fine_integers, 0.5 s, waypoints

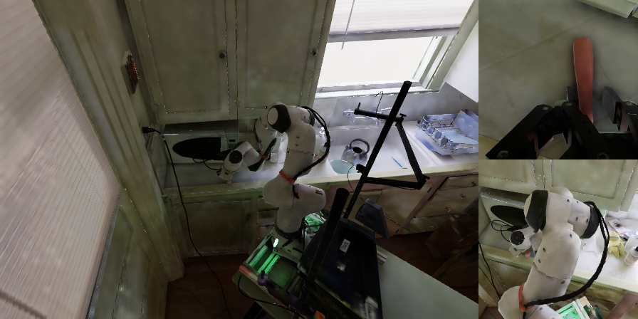R 533 -136 16, 46 -21 -86, -42 -91 -1, 35. Camera -270 655 1197, 48 -55 -69, -76 -65 0
53259,-13612,1632,28602,-6345,7864,3456

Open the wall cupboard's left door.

53214,-13067,9356,27952,-6600,8551,3525
